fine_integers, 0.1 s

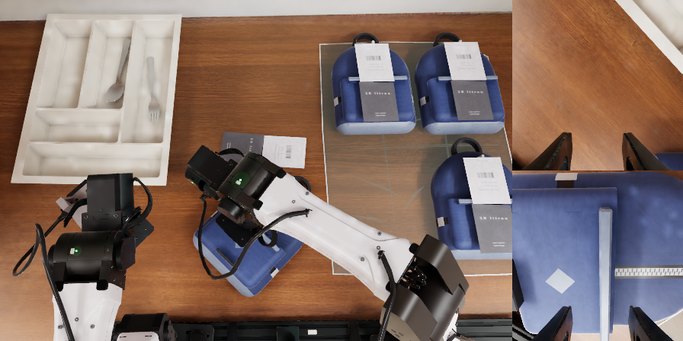R 219 85 129, 1 1 -100, 75 -66 0, 37. L 185 313 169, 27 30 -91, 75 -66 1, 32. Camera 59 55 896, 32 3 -95, 5 -100 -2
21904,8545,12887,-28586,-12840,-264,3696,18464,31275,16944,-26566,-12139,-5738,3245

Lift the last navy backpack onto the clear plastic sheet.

21965,8006,10495,-28685,-12868,75,3764,18463,31275,16950,-26570,-12130,-5767,3234
